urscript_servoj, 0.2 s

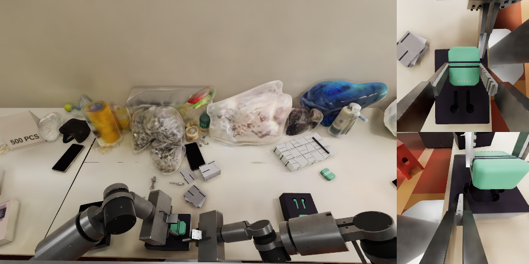R joints 132 -90 -26 64 10 -2 -140, 252 61 61, 2 79 -61, 100 -3 0, 0. L joints -90 -97 148 -102 -11 86 34, 287 95 99, -2 -44 -90, -100 4 0, 41. Torso joints 25. Base. Camera 81 -3 828, 68 2 -74, 1 -100 -2
servoj([2.3124, -1.5745, -0.4619, 1.1159, 0.1710, -0.0303, -2.4424]) # right
rq_move(255) # right
servoj([-1.5690, -1.6933, 2.5757, -1.7750, -0.1923, 1.4956, 0.5907]) # left
rq_move(121) # left
set_torso([0.025])
set_base([0.000, 0.000, 0.0000])

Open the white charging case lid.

servoj([2.3225, -1.5737, -0.4740, 1.1189, 0.1764, -0.0340, -2.4376]) # right
servoj([-1.5240, -1.6264, 2.4993, -1.8561, -0.3082, 1.4023, 0.6802]) # left
rq_move(255) # left
set_base([0.000, 0.000, 0.0005])
